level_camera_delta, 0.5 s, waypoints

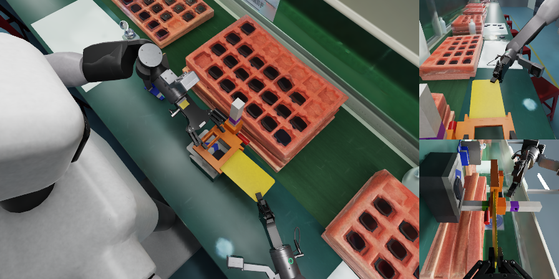R 138 684 80, -28 0 96, 0 -100 0, 3. L 8 628 237, 64 45 -63, -70 -1 -71, 64. Camera 851, 0 94 34, 100 0 0

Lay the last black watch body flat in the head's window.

R478500520500501500497 L432497522505523497501
